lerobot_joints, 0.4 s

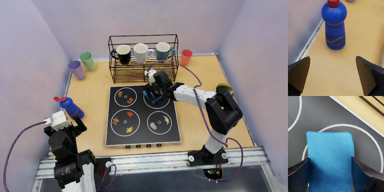R joints 34 102 66 -7 -1 -1, 377 -44 85, 58 42 -70, 58 -81 -1, 65. L joints 16 3 29 -40 -5 -1, 166 371 202, 90 37 -23, 38 -93 1, 84. Camera -129 27 879, 52 -2 -85, -7 -100 -2
{"right_j1.pos": 33.6, "right_j2.pos": 101.8, "right_j3.pos": 65.6, "right_j4.pos": -7.3, "right_j5.pos": -1.2, "right_j6.pos": -0.8, "right_grip.pos": 77, "left_j1.pos": 16.4, "left_j2.pos": 2.6, "left_j3.pos": 28.7, "left_j4.pos": -39.9, "left_j5.pos": -5.3, "left_j6.pos": -1.1, "left_grip.pos": 99}

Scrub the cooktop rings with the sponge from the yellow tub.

{"right_j1.pos": 33.5, "right_j2.pos": 109.5, "right_j3.pos": 66.2, "right_j4.pos": -9.2, "right_j5.pos": -1.6, "right_j6.pos": -2.2, "right_grip.pos": 29, "left_j1.pos": 16.4, "left_j2.pos": 2.6, "left_j3.pos": 28.7, "left_j4.pos": -39.9, "left_j5.pos": -5.3, "left_j6.pos": -1.1, "left_grip.pos": 100}
